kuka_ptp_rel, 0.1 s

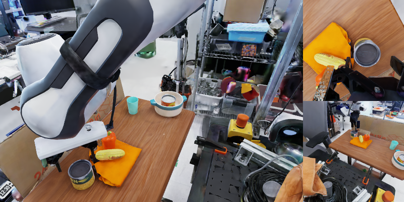R joints 26 37 -13 -103 10 139 44, 633 169 81, 0 0 -100, 57 82 0, 86. Camera 290 406 531, 36 -75 -56, -90 -44 0

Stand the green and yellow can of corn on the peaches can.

PTP_REL {A1 -0.13, A2 0.80, A3 0.18, A4 0.09, A5 0.22, A6 0.75, A7 -0.13}
GRIP(85.9)
